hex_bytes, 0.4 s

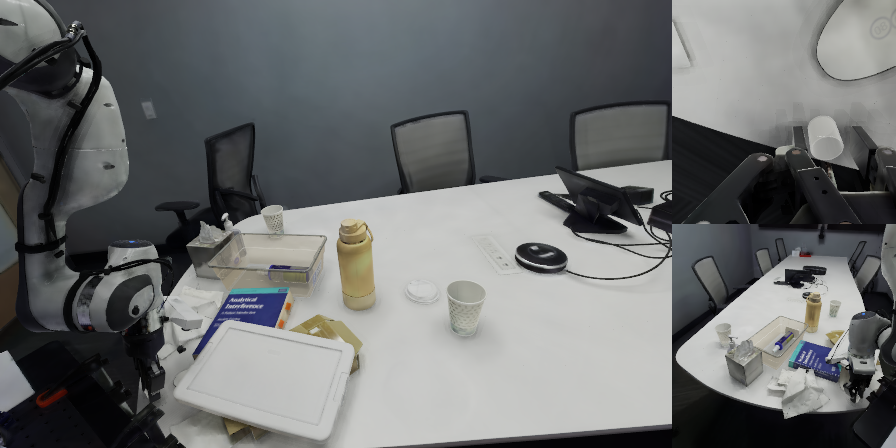R -476 606 467, -17 97 -18, 72 0 -69, 38. Camera 628, -5 46 89, 99 11 0

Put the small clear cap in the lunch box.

7DA7FB769800800800FFF
